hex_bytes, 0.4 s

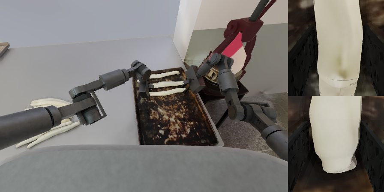R 288 729 592, -29 95 10, -12 -14 98, 35. L 26 737 568, 23 96 16, -8 18 -98, 32. Base. Camera 808, -1 81 59, 100 1 0

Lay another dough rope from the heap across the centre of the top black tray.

8037FE7F17FB7FD7F995983E8027CC8098197F5914800800800
